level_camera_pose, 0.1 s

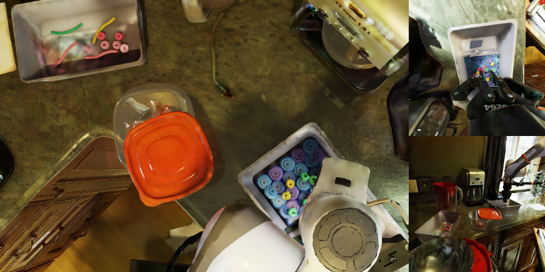R 66 892 -83, 1 100 -1, -86 0 -51, 27. Camera 999, -15 99 5, 99 16 0
R516723229501600499414500449027

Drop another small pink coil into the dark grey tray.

R516724228500600499414500449028
